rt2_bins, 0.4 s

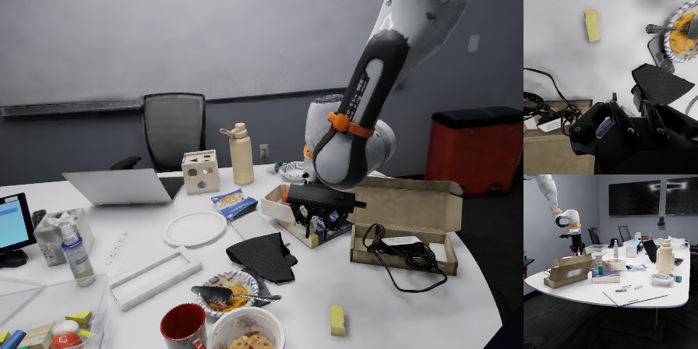R 510 137 134, 11 1 -99, 78 62 9, 39. Camera 21 593 607, 77 -49 -41, -56 -82 -8

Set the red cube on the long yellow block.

0 159 114 142 128 127 120 140
